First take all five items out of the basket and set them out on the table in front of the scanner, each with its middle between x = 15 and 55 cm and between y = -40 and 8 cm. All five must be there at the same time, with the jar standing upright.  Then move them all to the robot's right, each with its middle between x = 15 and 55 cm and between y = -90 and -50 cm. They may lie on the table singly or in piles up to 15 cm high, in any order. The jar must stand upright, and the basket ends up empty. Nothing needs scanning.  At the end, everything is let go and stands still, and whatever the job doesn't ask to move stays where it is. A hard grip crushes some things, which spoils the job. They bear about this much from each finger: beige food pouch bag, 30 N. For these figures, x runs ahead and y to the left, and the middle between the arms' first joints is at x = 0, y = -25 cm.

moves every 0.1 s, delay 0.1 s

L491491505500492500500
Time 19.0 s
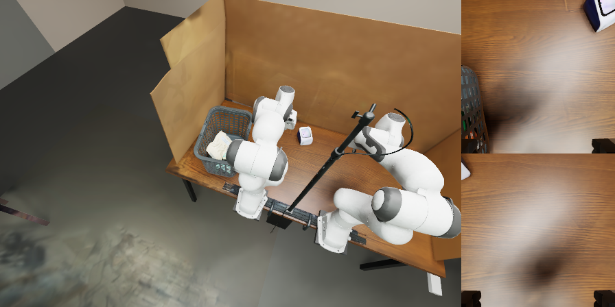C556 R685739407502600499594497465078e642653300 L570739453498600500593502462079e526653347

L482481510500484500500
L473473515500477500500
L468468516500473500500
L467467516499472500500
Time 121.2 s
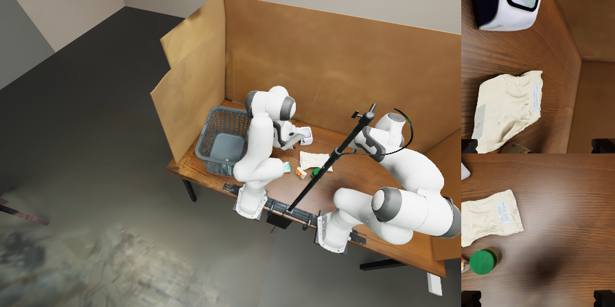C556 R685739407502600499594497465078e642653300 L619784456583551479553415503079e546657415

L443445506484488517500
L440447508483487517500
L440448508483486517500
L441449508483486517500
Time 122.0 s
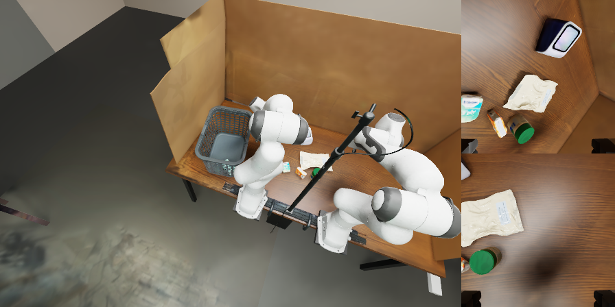C556 R685739407502600499594497465078e642653300 L585755464570569483568441543079e548647377

L459472500486490513500
L459475498487491512500
L458477497488491511500
L456478496489492510500
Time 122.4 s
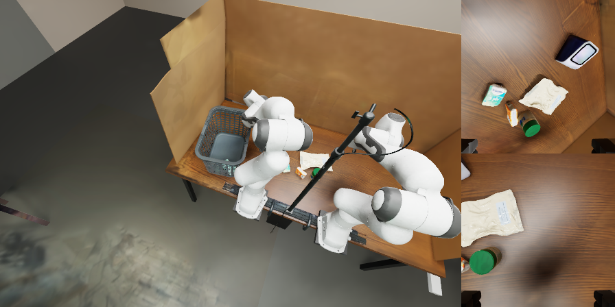C556 R685739407502600499594497465078e642653300 L572747463564575482569455557079e551648369

L455480493490493509500
L454482491490493508500
L453483489491494508500
L465487491492496507500
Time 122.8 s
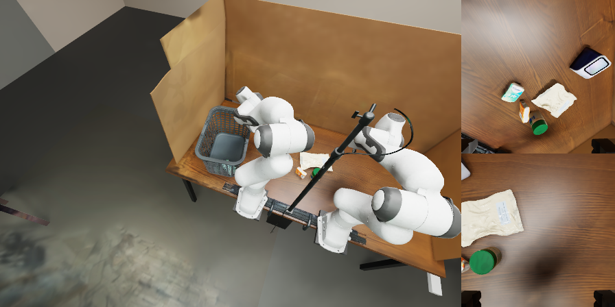C556 R685739407502600499594497465078e642653300 L559743461560578481567465565079e552648366

L465489489492496507500
L463491487492496507500
L457491484492495507500
L465492488493496506500
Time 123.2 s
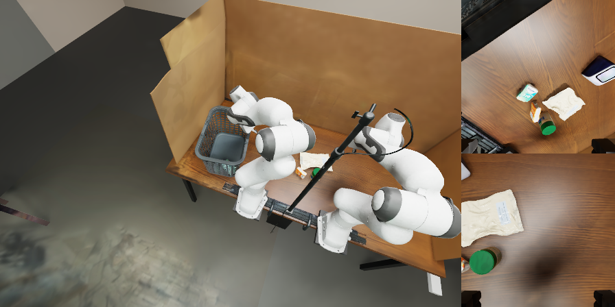C556 R685739407502600499594497465078e642653300 L548741457556580479566472570079e553649364

L463492486493495506500
L462493484492495507500
L457493481492495507500
L465494485493496506500
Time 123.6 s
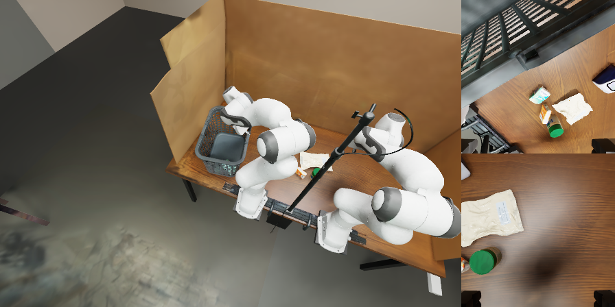C556 R685739407502600499594497465078e642653300 L537740453554581478564478574079e554649364

L463495484493495506500
L461497483492495507500
L456499480491494507500
L465498485492495506500
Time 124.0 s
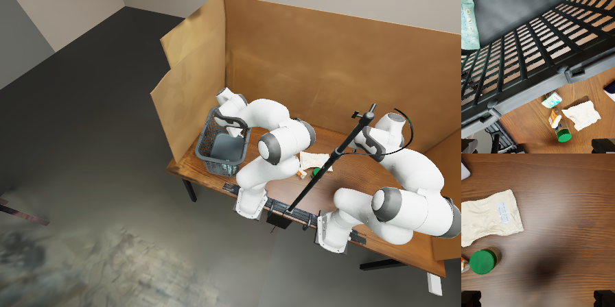C556 R685739407502600499594497465078e642653300 L527740448551583477561484578079e554649364

L466506486492495506500
L466514486492496506500
L462522485491495507500
L469520489493496505500
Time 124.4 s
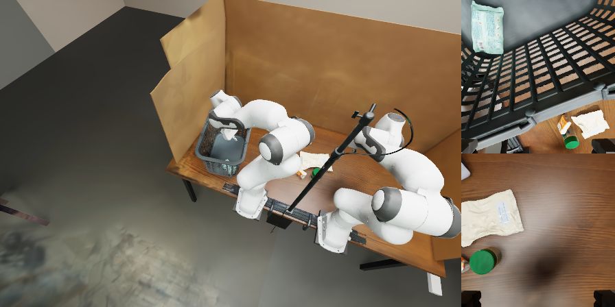C556 R685739407502600499594497465078e642653300 L517741442548584475558491581079e554649365

L474530493495497504500
L479539496496498503500
L480547496497500502500
L484539497497500501500
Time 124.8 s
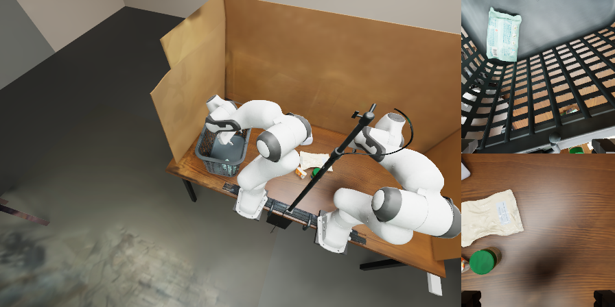C556 R685739407502600499594497465078e642653300 L511749440546585475555495583079e551648368

L487541498497501501500
L489544500
L490549500498502501500
L492541500498503501500
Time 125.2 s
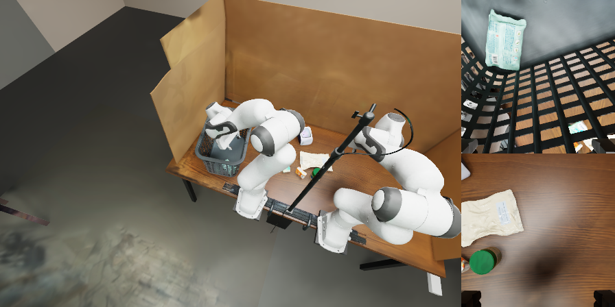C556 R685739407502600499594497465078e642653300 L510760439547585475553496584079e546647374

L493543501498503500500
L493545503499503501500
L494549503499503501500
L495542503499503501500
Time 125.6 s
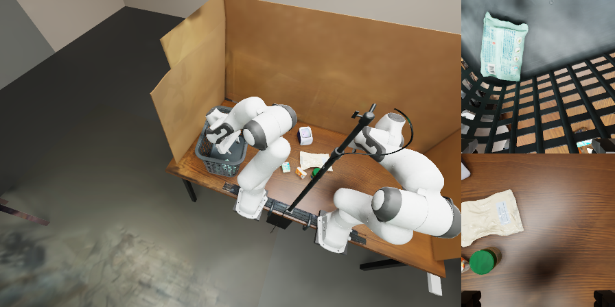C556 R685739407502600499594497465078e642653300 L509771438546585474553496584079e539647381

L496539503499503500500
L496535504
L496532504
L497528504
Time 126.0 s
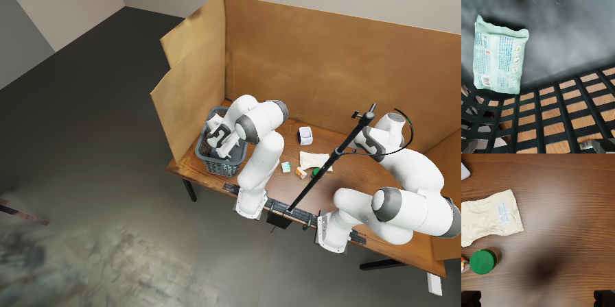C556 R685739407502600499594497465078e642653300 L508781438546585474554497584079e533647388

L497525504
L497522504
L497519505
L497518505
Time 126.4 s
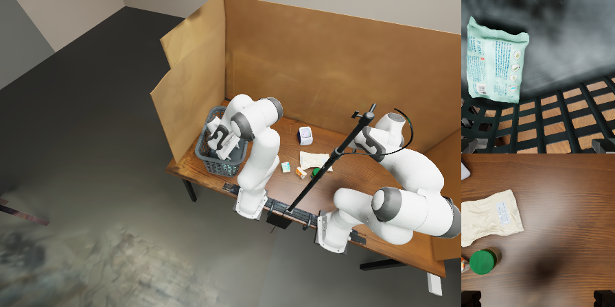C556 R685739407502600499594497465078e642653300 L508787438546585473554497584079e529649392

L497517505
L497517505
L497515505
L497512505
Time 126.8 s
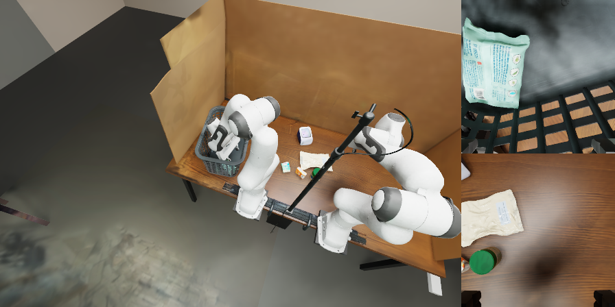C556 R685739407502600499594497465078e642653300 L508789437546585473554497584079e527649394

L497510506
L497508506
L497508506
L497507506
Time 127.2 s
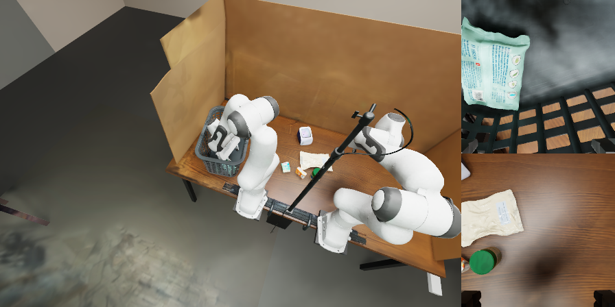C556 R685739407502600499594497465078e642653300 L508790437546585473554497584079e526650395

L497507506
L498505505
L498503503
L499501501
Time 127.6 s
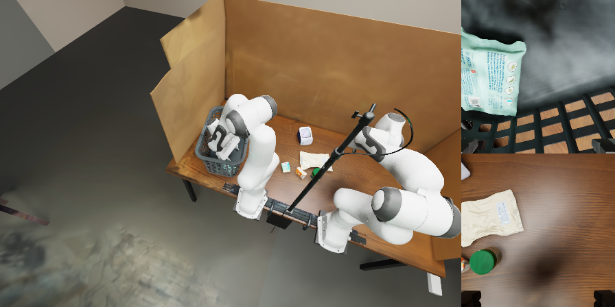C556 R685739407502600499594497465078e642653300 L508792439546585473555497583079e524650397

hold
hold
hold
hold
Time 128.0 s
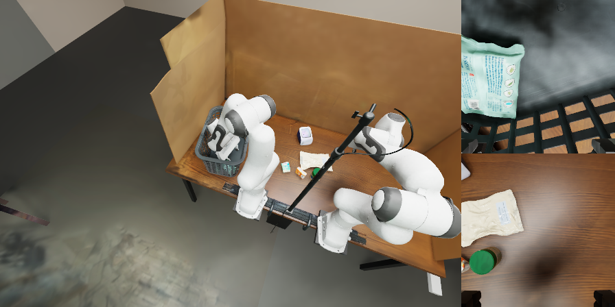C556 R685739407502600499594497465078e642653300 L508793439546585472556497583079e523651398

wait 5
L501512499499499500500
L502525499499498500500
L502525499
L504531498
L504533498499497499500
L504532500499497499500
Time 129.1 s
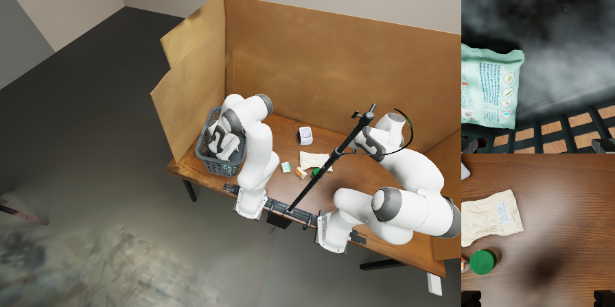C556 R685739407502600499594497465078e642653300 L508798439545585473556497583079e520653401

L503526500499497499500
L503523501499497498500
L502520503499498498500
L501519504
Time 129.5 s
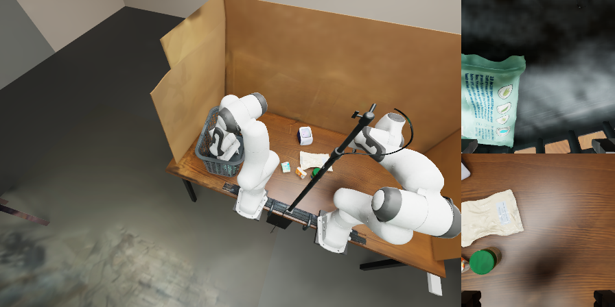C556 R685739407502600499594497465078e642653300 L509804438545585472555498583079e515656406

L501517505
L500516505
L500516504
L500515504
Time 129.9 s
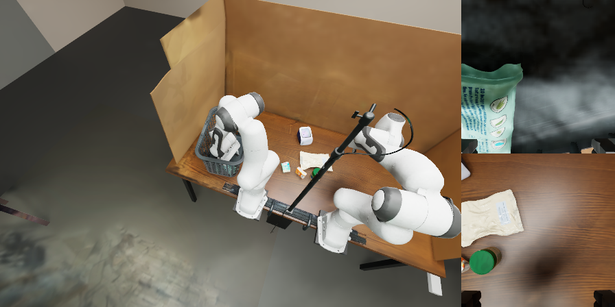C556 R685739407502600499594497465078e642653300 L509807438545585472555499583079e513658409

L500514503
L500513503
L500511503
L500509503
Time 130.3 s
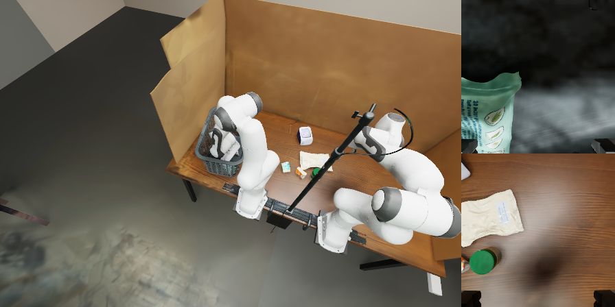C556 R685739407502600499594497465078e642653300 L509810438545585472555499584079e511659411

L500508503
L500508503
L500507503
L501506503
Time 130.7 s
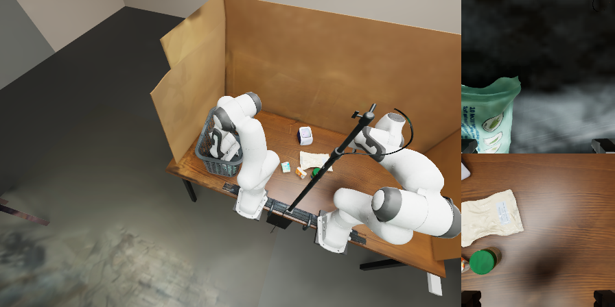C556 R685739407502600499594497465078e642653300 L509810438546584472554499584079e511660411

L501505503
L501504502
L501503501
hold
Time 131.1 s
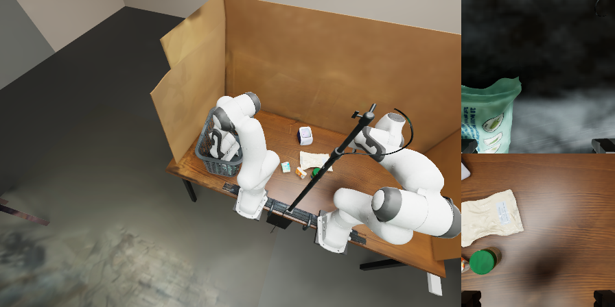C556 R685739407502600499594497465078e642653300 L509812439547584472553498585079e510660412

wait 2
L501502500
L501503500
L496503506502500502500
L492503511503500504500
L488503516503500505500
L485503520504500506500
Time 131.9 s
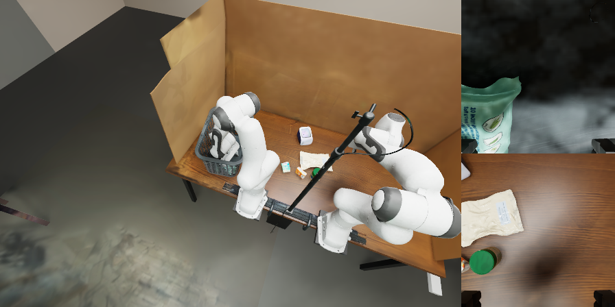C556 R685739407502600499594497465078e642653300 L508812440546585473553498584079e510661413

L486503523503500506500
L488504523503500506500
L493504523501499504500
L496504523501499504500
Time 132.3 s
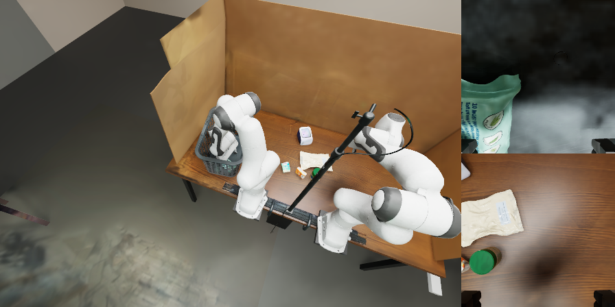C556 R685739407502600499594497465078e642653300 L505812446542588476554497584079e510661414

L499504524500499503500
L501504524500499503500
L501504518499499503500
L501504511
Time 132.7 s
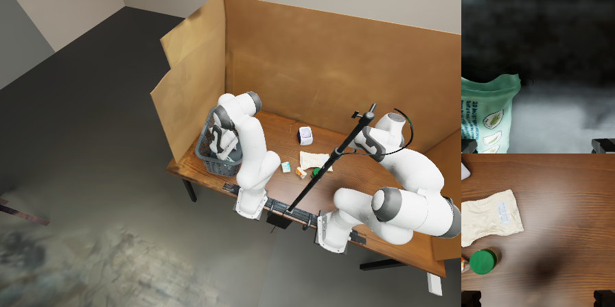C556 R685739407502600499594497465078e642653300 L505812452540589478555497583079e511662416

L501504506
L500504502
L500496501
L500489501
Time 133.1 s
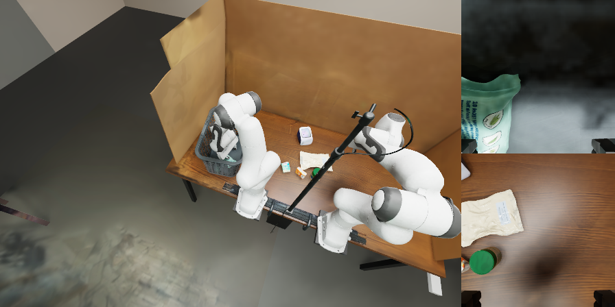C556 R685739407502600499594497465078e642653300 L505812454539589478555497584079e511662417

L500481501
L500473501
L491471497501503505500
L482470491504507509500
L476472486506511512500
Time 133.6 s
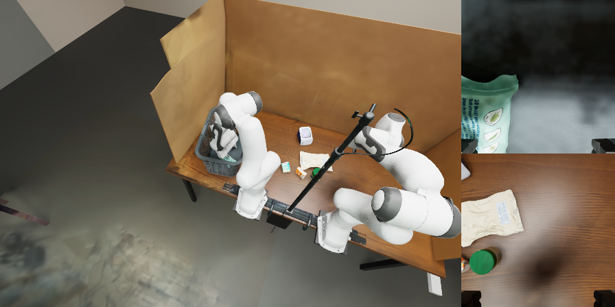C556 R685739407502600499594497465078e642653300 L504810456537590479556496583079e512661416

L476474482507512513500
L481477480506511512500
L489480482504508509500
L492481483503507508500
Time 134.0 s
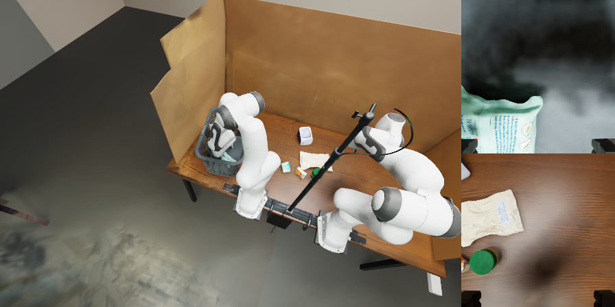C556 R685739407502600499594497465078e642653300 L496807454526595482565497576079e514659412

L493482485503506507500
L492482486503506507500
L492482486503506507500
L492482486502506507500
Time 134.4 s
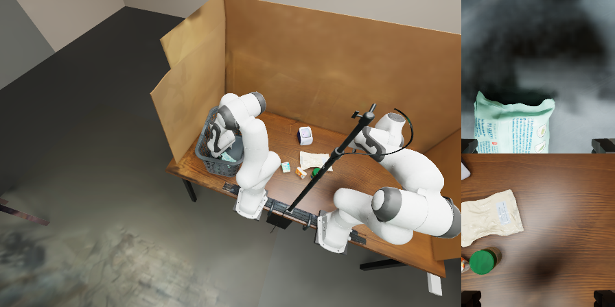C556 R685739407502600499594497465078e642653300 L493806453519597485569498572079e515658410

L493482486502505507500
L495483487502504506500
L498484488501502504500
L501484488501501503500
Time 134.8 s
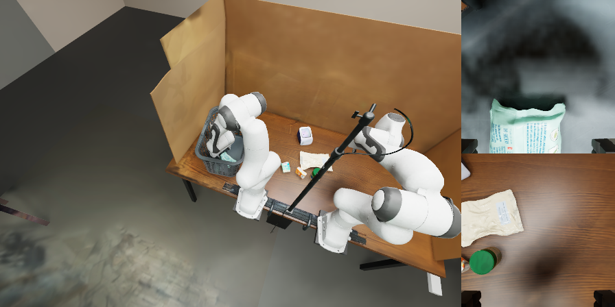C556 R685739407502600499594497465078e642653300 L491806452514598486572499569079e516657409

L501485489
L502485490
L502485490
L501486492
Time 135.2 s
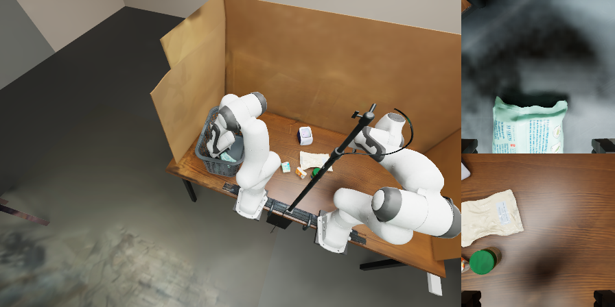C556 R685739407502600499594497465078e642653300 L491805451514598486573499569079e516656408

L499487495
L498490498
L498494500
L499498501
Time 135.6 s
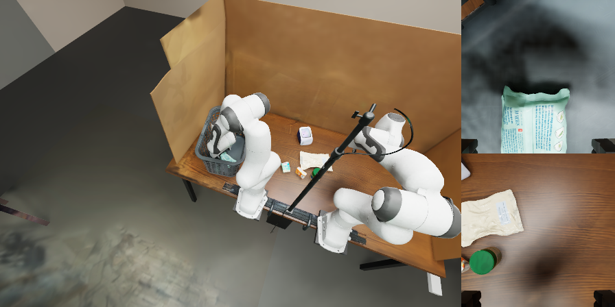C556 R685739407502600499594497465078e642653300 L491802449512598487574500568079e519654405

hold
L500502501
L500502501
L499502501
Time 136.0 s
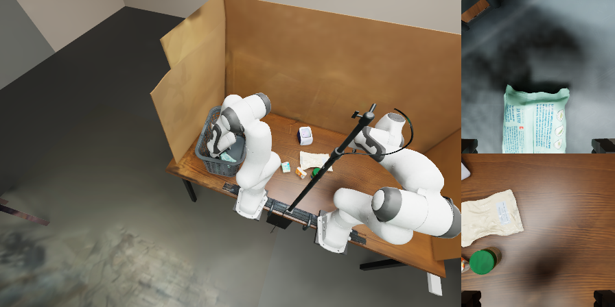C556 R685739407502600499594497465078e642653300 L491801449511599487573501569079e519654404

L499502502
L499502502
L499502503
L500502503
L500502503
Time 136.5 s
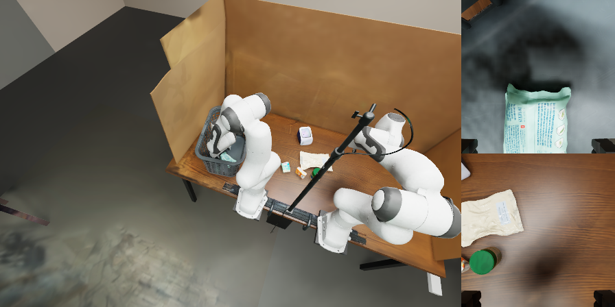C556 R685739407502600499594497465078e642653300 L491801449512598487573501569079e519654404

L500502502
L500502501
L500502501
hold
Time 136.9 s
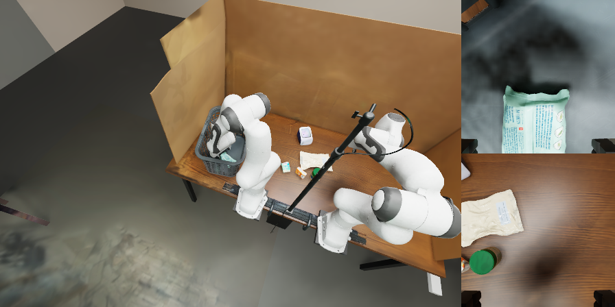C556 R685739407502600499594497465078e642653300 L491801449512598487573501569079e519654404

hold
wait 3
L501507500
L502513501500501500500
L502515501
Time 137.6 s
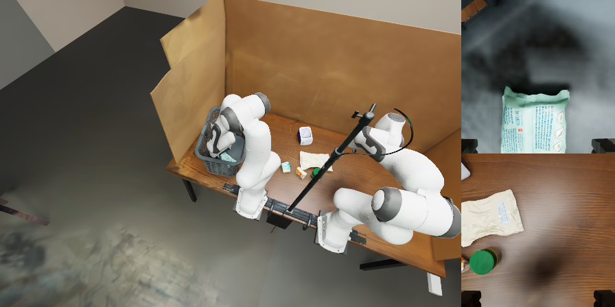C556 R685739407502600499594497465078e642653300 L491802449512598486573501569079e518654405

L502517501
L501517502
L501515501
L500514502
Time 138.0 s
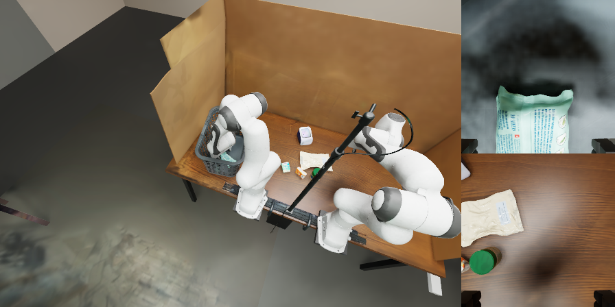C556 R685739407502600499594497465078e642653300 L492806449513598485573501568079e516656408

L500512502
L500511502
L500511501
L500508502
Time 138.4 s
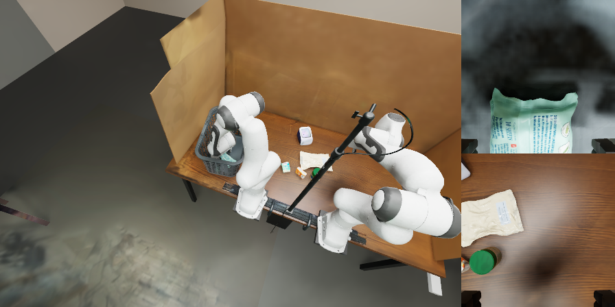C556 R685739407502600499594497465078e642653300 L492809448513598485573500568079e514658411

L500506502
L499504502
L499502502
L499501502
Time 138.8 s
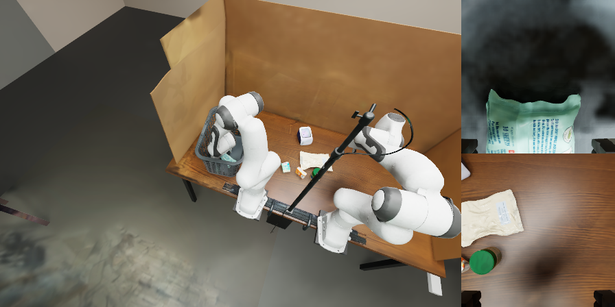C556 R685739407502600499594497465078e642653300 L493811448514598485573500568079e513659412

L499501502
hold
hold
hold
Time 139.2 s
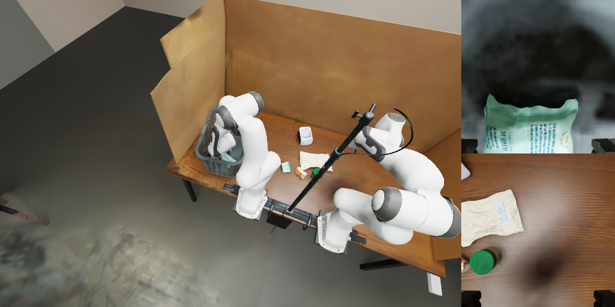C556 R685739407502600499594497465078e642653300 L492811449512598486573500568079e513659413

L500500498
L500500498
L500499498
hold
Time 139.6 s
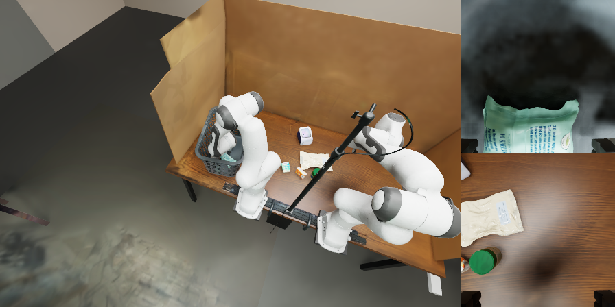C556 R685739407502600499594497465078e642653300 L492811449512598486573500568079e513660413

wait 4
L500502500
L501505500
L501507500
L501510499
L501511499
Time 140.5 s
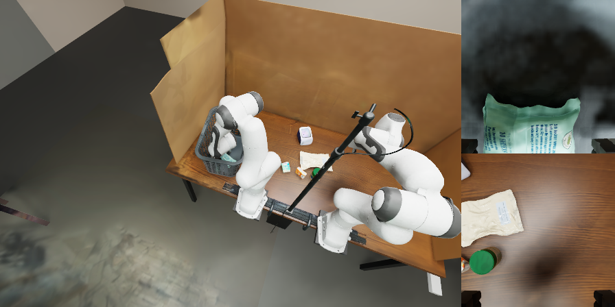C556 R685739407502600499594497465078e642653300 L492812449512598487573500568079e513660413

L501512499
L500511500
L500510500
L499508501499500500495
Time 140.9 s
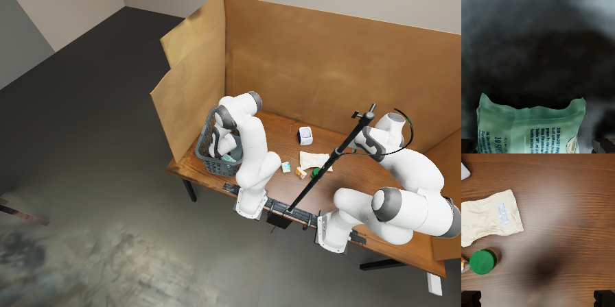C556 R685739407502600499594497465078e642653300 L493814448512598487573501568079e512661415

L499506502500500500495
L499505502500500500493
L499504502500499500493
L499504502500499500495
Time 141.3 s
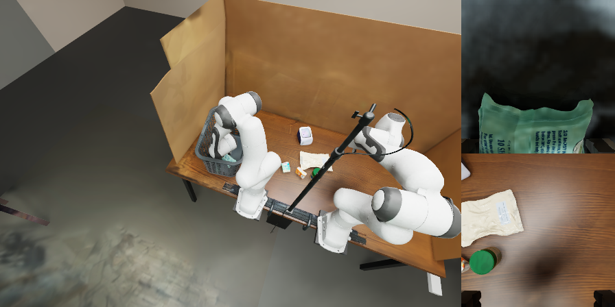C556 R685739407502600499594497465078e642653300 L493815448511598487574501568070e512662416

L499504502500499500493
L499504502500500499495
L499504502499500499495
L499504502499500499506
